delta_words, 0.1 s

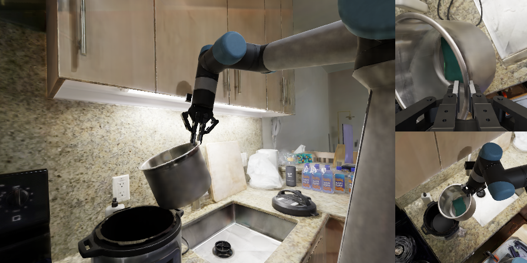R -5 23 567, -19 98 -6, 94 20 28, 9. Camera 599, 0 0 100, 100 2 0

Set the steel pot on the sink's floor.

R right 90 down 7 away 84 ccw 11 tipleft 1 close 9
